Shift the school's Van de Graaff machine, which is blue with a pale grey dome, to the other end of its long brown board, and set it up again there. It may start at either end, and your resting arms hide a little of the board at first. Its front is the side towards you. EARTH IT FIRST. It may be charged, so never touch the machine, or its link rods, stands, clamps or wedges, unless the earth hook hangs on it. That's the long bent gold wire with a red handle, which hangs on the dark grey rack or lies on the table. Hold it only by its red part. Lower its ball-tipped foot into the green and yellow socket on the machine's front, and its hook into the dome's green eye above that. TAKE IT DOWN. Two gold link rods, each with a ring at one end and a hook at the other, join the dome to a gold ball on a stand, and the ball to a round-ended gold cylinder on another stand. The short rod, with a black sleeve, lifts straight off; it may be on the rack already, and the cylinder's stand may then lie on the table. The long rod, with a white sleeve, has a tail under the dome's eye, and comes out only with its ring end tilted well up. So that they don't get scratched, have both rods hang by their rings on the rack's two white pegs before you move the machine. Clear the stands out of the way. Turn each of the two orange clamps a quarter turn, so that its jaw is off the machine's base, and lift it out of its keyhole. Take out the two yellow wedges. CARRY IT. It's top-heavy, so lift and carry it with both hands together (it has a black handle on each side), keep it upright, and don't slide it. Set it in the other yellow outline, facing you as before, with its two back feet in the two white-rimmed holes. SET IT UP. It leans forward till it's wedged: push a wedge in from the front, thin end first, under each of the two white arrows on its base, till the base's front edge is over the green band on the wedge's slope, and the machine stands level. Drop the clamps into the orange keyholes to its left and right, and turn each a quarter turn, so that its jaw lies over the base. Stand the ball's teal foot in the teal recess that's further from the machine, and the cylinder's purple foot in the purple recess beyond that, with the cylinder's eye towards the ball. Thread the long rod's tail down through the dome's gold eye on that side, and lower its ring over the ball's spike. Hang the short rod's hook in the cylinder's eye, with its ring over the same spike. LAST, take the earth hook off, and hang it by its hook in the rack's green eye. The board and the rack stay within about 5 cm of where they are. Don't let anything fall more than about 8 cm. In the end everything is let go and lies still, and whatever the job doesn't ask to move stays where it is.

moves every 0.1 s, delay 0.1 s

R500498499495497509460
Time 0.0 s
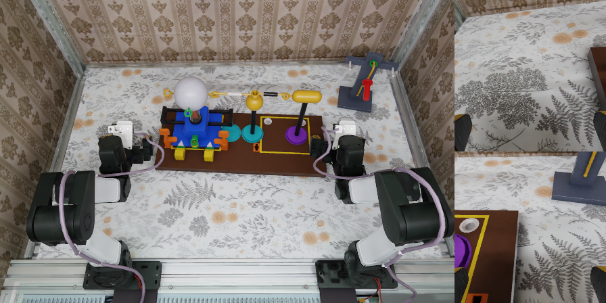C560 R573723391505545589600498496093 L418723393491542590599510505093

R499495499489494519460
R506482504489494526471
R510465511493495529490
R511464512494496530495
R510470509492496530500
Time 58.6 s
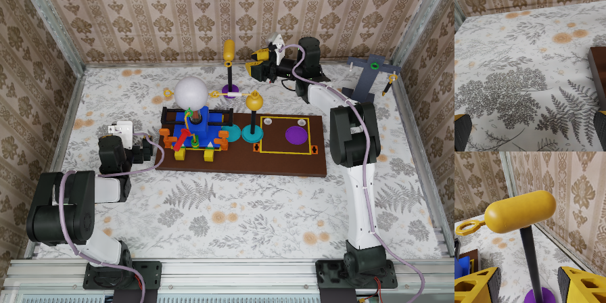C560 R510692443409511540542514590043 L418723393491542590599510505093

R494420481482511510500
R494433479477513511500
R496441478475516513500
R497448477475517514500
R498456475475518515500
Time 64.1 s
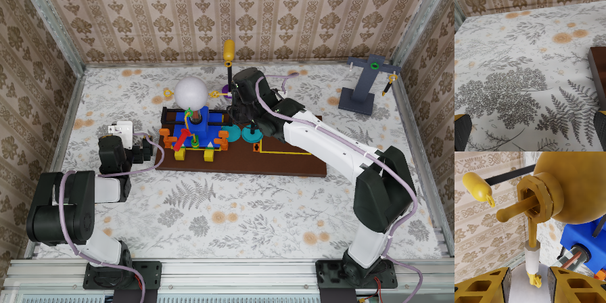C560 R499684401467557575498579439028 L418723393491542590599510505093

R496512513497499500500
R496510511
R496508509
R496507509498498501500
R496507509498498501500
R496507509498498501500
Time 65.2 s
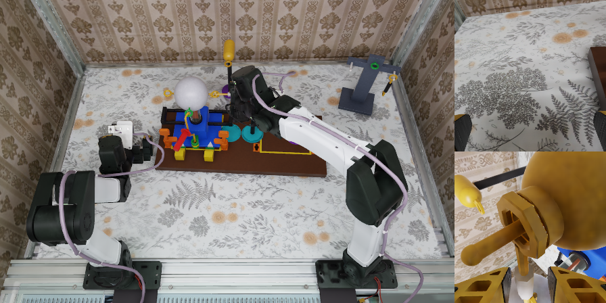C560 R498687404466559573498577437028 L418723393491542590599510505093

hold
hold
R501500500500500499472
R501500500500500499472
R501501500500500499490
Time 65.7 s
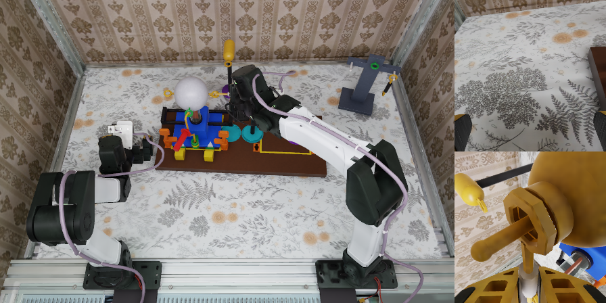C560 R498687404465558574498578437010 L418723393491542590599510505093

R501502499499500499490
R501502499499500499490
R501502499
R501502499
R501502499
R501502499
R504503498499501495490
R506504498499502490490
R509505498500502487490
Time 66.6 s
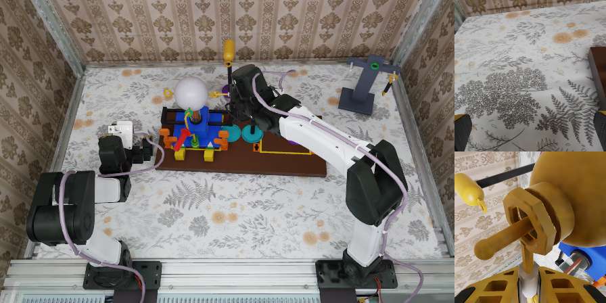C560 R498687404466559573499578437010 L418723393491542590599510505093

R512506497500503484490
R513507497500504485490
R511505496499503480490
R512504494498502475490
R512505494498502477490
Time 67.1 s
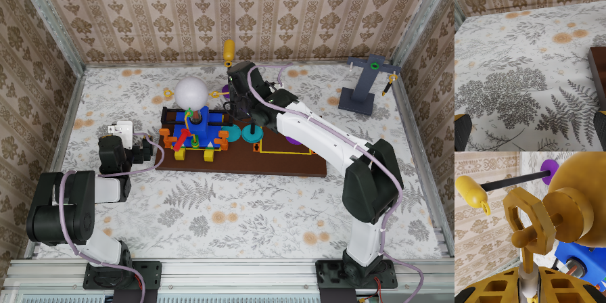C560 R499685405473563573510577437010 L418723393491542590599510505093

R511505494498501481490
R508505495499500483490
R506504496499499484490
R505503496499498484490
R503503496499497485490
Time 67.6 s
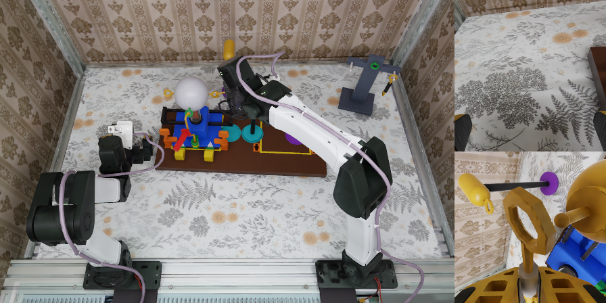C560 R499683405480566572523575438010 L418723393491542590599510505093

R502502497500495486490
R501501498501493486490
R500500499501492486490
R499500499501492487490
R499500500501491487490
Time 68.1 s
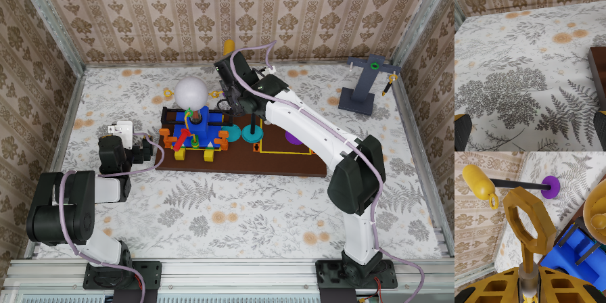C560 R498682406482568571537572441010 L418723393491542590599510505093

R498500500502490486490
R498499501502489486490
R497499501502489486490
R496499500502489486490
R495499500502488486490
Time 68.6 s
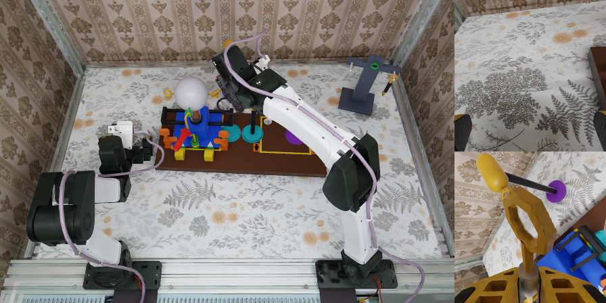C560 R496679407481567572553568450010 L418723393491542590599510505093

R495500499502488485490
R495500499503487485490
R495500499503488487490
R496499500504489487490
R494498501504489487490
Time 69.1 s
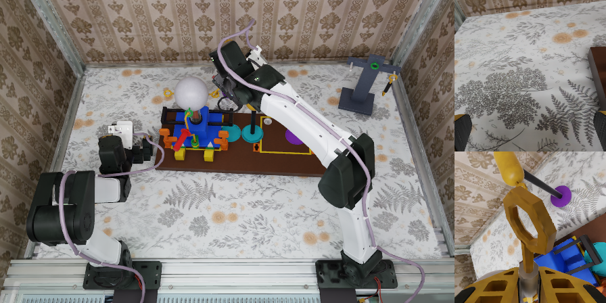C560 R494677409480567571569562462010 L418723393491542590599510505093

R494498501505489487490
R495496501506489487490
R495495500507489488490
R494493501508489488490
R495494501507493491490
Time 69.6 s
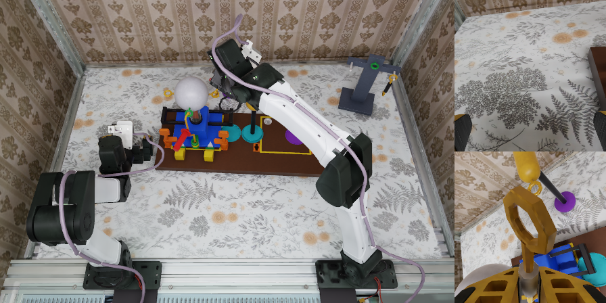C560 R492676409478566572581553475010 L418723393491542590599510505093

R497492501507494492490
R498490500507494492490
R498488499508493491490
R499488499508495493490
R499489500507496492490
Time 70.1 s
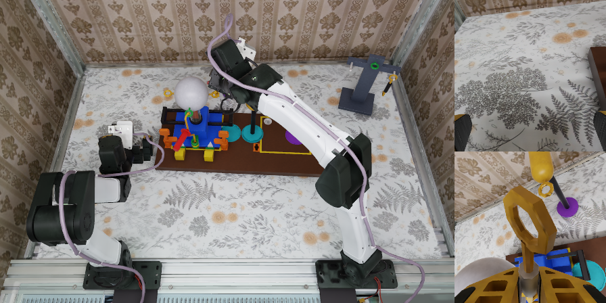C560 R491675409476565572587547487010 L418723393491542590599510505093

R498491500506498492490
R499489501506499494490
R499490500504501496490
R499494499502502497490
R498497499502502498490
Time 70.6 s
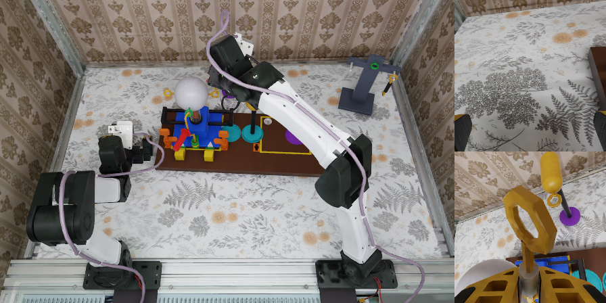C560 R490671410476562574590544493010 L418723393491542590599510505093

R499500498501502498490
R499503497501502497490
R499503497501502497490
R499502498501502498490
R499502497501502498490
R499502498
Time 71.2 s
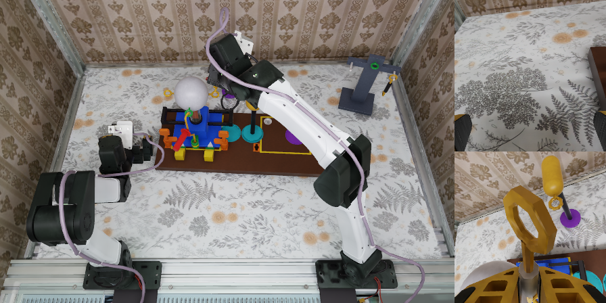C560 R490670410476562575590543493010 L418723393491542590599510505093

R500503499
R501503500
R501503500
R501503500
R500504500
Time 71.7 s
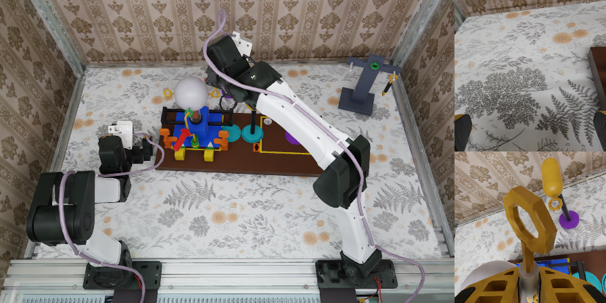C560 R490670409478561576590542492010 L418723393491542590599510505093

R500504500
R500503500
R500503500
R500503500
R500503500
R500502499
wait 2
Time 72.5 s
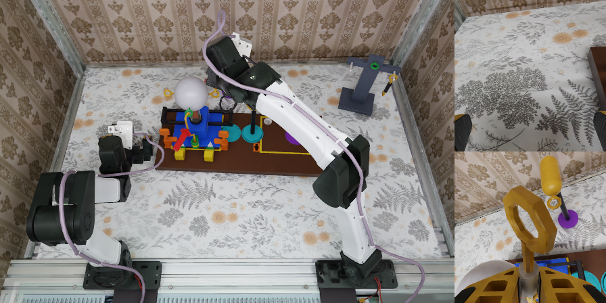C560 R490671409478561576591542492010 L418723393491542590599510505093

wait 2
R507483497502498500490
R515467495504496500490
R530458500508493497490
R543448504513490495490
R560447510518489495490
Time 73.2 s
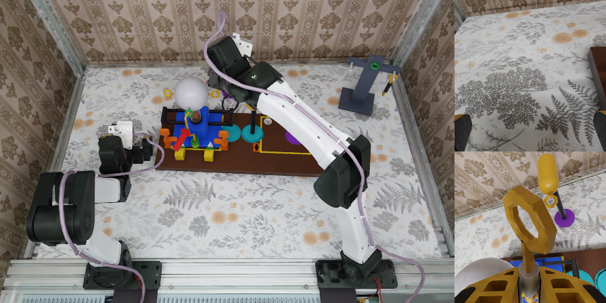C560 R493671409479563575593537494010 L418723393491542590599510505093

R565447515522488496490
R561463516523488496490
R553475517524487495490
R548490516523486494490
R545494516523486493490
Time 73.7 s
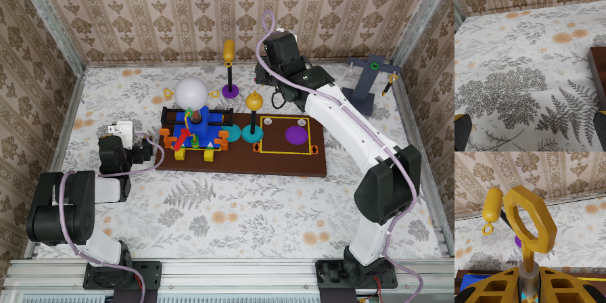C560 R522672414482558580597526503010 L418723393491542590599510505093

R545492516524486493490
R545487517525486493490
R545491518525485493490
R545497520524485492490
R544498519524485491490
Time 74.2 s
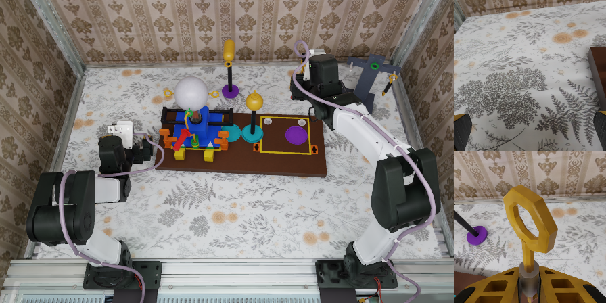C560 R546690418482554582598513512010 L418723393491542590599510505093

R544496520524485491490
R545500520523486490490
R547509519520486490490
R549518517516488490490
R549519516514489490490
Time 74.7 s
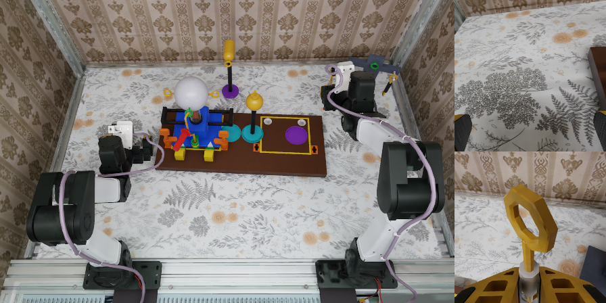C560 R571704423482547586598502520010 L418723393491542590599510505093

R534507523514490490490
R520495529514491491490
R504481526514491493490
R498468523515492495490
R496463516515492496490
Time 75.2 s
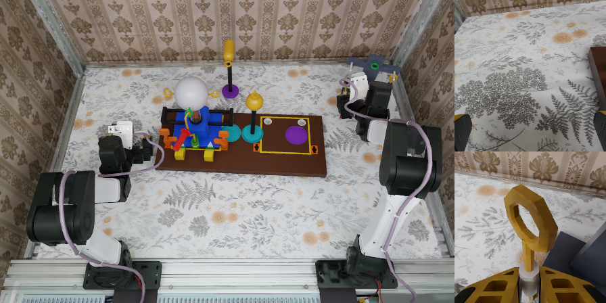C560 R584718427482548586597495523010 L418723393491542590599510505093

R496466514513493497490
R496468513512494497490
R497469513512494498490
R498472511510496498490
R499481506507497499490
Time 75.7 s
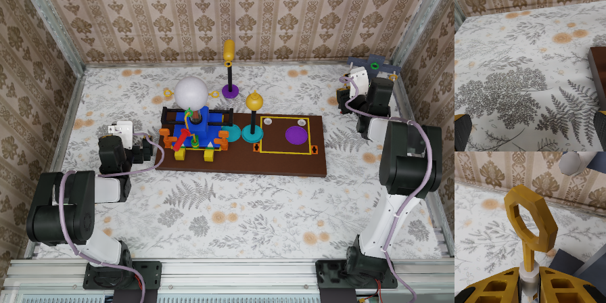C560 R583713430479542588596491527010 L418723393491542590599510505093

R501490502503499499490
R501495500
R503497500
R503497500
R502497500
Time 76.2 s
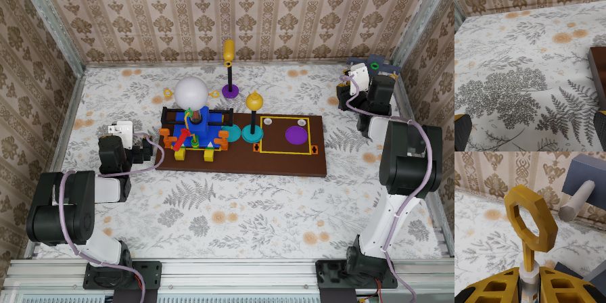C560 R583710431478539589595489529010 L418723393491542590599510505093

R501498499
hold
hold
hold
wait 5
R500502499
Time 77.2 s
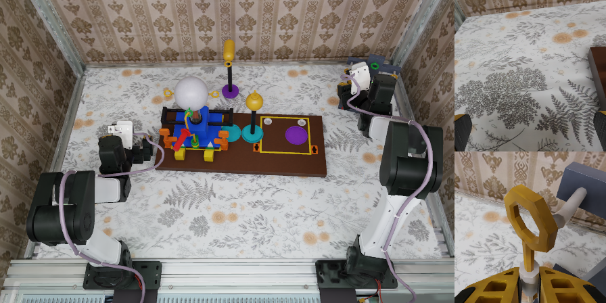C560 R583709431478538590595489528010 L418723393491542590599510505093

R500503499
R500503499
R501504497500501502490
R502504496500501503490
R502504496
R502504496
R502504496
R501503496
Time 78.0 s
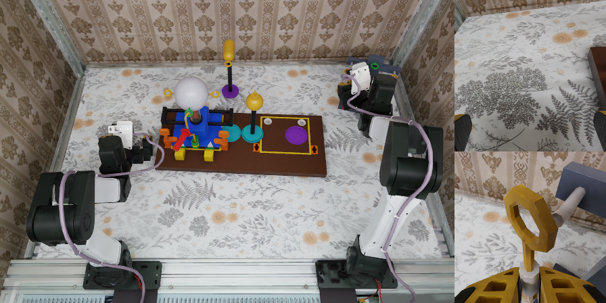C560 R583709431478538590595490528010 L418723393491542590599510505093

R501501497
R500498500
R499496501
R499497501
R498498500
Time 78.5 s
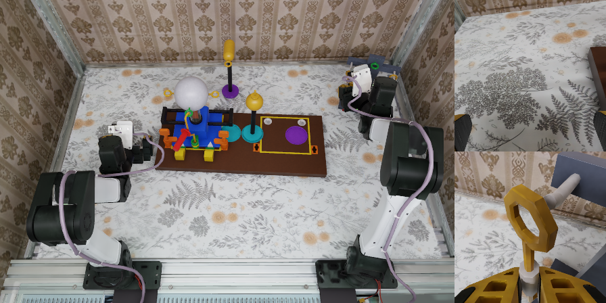C560 R584710430479538590596491527010 L418723393491542590599510505093

hold
hold
R499502499
R499502499
hold
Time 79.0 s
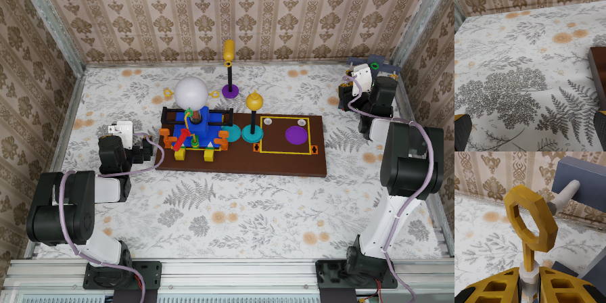C560 R584709430478537590596491527010 L418723393491542590599510505093

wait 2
R500499503500501501490
R500497505501501503490
R501495506501502505490
R501495508501502505490
R501497509500502505490
R502497511500502505490
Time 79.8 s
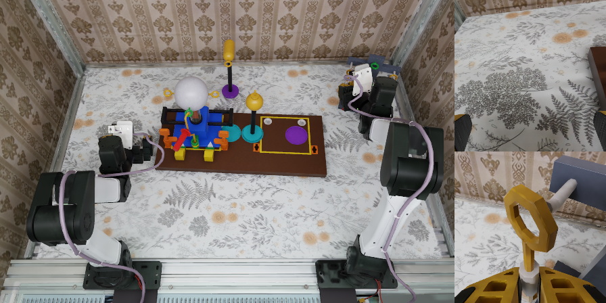C560 R583709430478537590596495526010 L418723393491542590599510505093

R502498512500502505490
R502501512500502505490
R502507511499502504490
R501509509498501503490
R501509509
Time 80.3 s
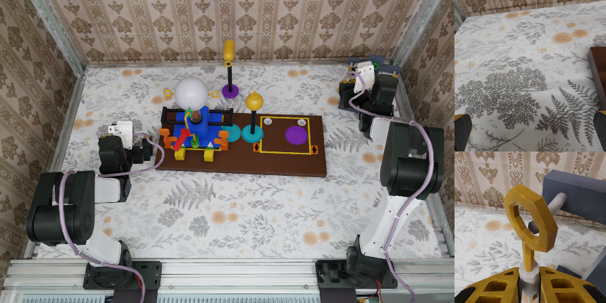C560 R584707431478535591597499524010 L418723393491542590599510505093

R501510509
R501510509
R501511508
R501511508
R501511506
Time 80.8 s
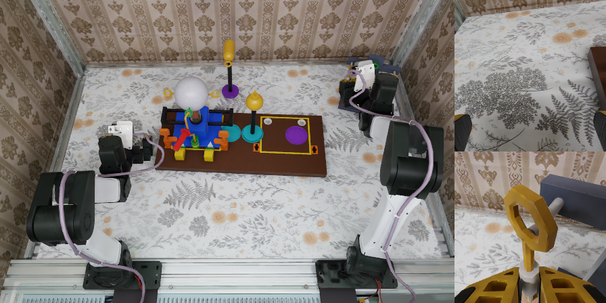C560 R584707433478534591597500524010 L418723393491542590599510505093

R501508504
R501507501
R501507500
R501506499
R502506499
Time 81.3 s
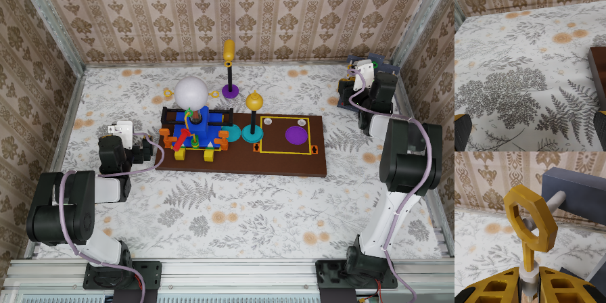C560 R584708434477534591597501524010 L418723393491542590599510505093

R501505499
R502502499
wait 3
R502493493501503495490
R503486488502506490490
R501484485502506488490
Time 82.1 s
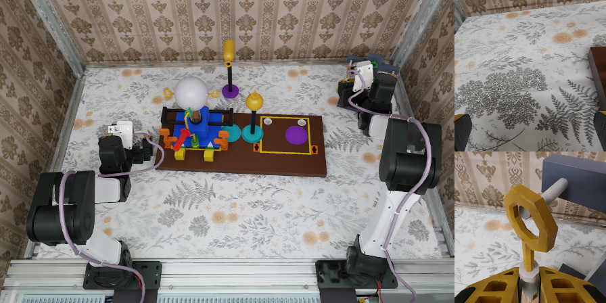C560 R584710434478536591597501523010 L418723393491542590599510505093

R498479484503505487490
R494480492504501490490
R494488497503499493490
R496495500502498495490
R496498501501498496490
